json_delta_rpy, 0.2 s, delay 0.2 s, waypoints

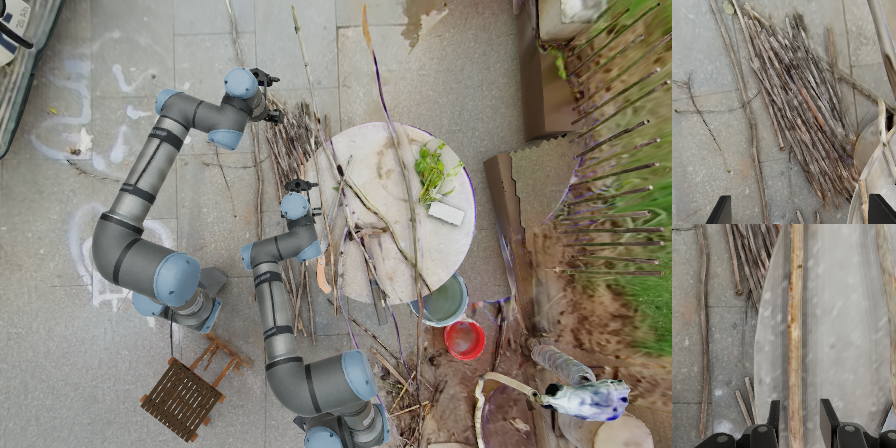R 502 172 60, 0 0 -100, 68 -73 0, 30. L 641 443 222, -1 0 -100, 55 -84 0, 87. Camera 487 10 1507, 4 4 -100, 64 -77 0

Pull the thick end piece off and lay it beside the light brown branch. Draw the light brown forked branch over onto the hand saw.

{"right": {"position": {"x": -61.2, "y": -51.5, "z": 100.0}, "rotation": {"roll": 0.3, "pitch": -0.2, "yaw": 0.4}, "grip": 0.80}, "left": {"position": {"x": 0.0, "y": -0.1, "z": 0.0}, "rotation": {"roll": -0.1, "pitch": -0.1, "yaw": -0.1}}}
